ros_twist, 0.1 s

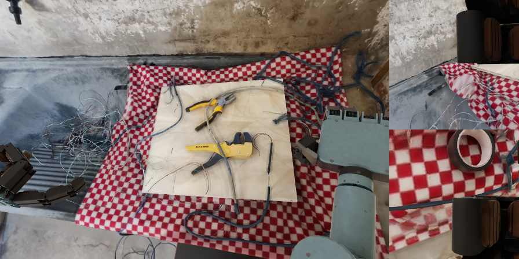R 481 -195 135, -8 -9 -99, -80 60 1, 66, tips -75 -66 114, -89 -143 119, -67 -156 116, -14 -82 61, 5 -92 53. L 362 428 205, 93 2 -35, 2 -100 -2, 147, tips -81 47 121, -118 210 87, -92 222 82, -12 82 61, 8 92 52. Camera 292 -9 604, 39 21 -90, 16 -97 -16

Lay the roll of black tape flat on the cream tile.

right_twist: {linear: {x: 0.002, y: 0.019, z: -0.003}, angular: {x: 0.00, y: 0.00, z: 0.00}}
right_gripper: {position: 0.068}
right_thumb: {thumb_x: 0.000, thumb_y: 0.000, thumb_z: 0.000}
right_index: {index_x: 0.000, index_y: 0.000, index_z: 0.000}
right_middle: {middle_x: 0.000, middle_y: 0.000, middle_z: 0.000}
right_ring: {ring_x: 0.000, ring_y: 0.000, ring_z: 0.000}
right_little: {little_x: 0.000, little_y: 0.000, little_z: 0.000}
left_twist: {linear: {x: 0.000, y: 0.000, z: 0.000}, angular: {x: 0.00, y: 0.00, z: 0.00}}
left_gripper: {position: 0.147}
left_thumb: {thumb_x: 0.000, thumb_y: 0.000, thumb_z: 0.000}
left_index: {index_x: 0.000, index_y: 0.000, index_z: 0.000}
left_middle: {middle_x: 0.000, middle_y: 0.000, middle_z: 0.000}
left_ring: {ring_x: 0.000, ring_y: 0.000, ring_z: 0.000}
left_little: {little_x: 0.000, little_y: 0.000, little_z: 0.000}
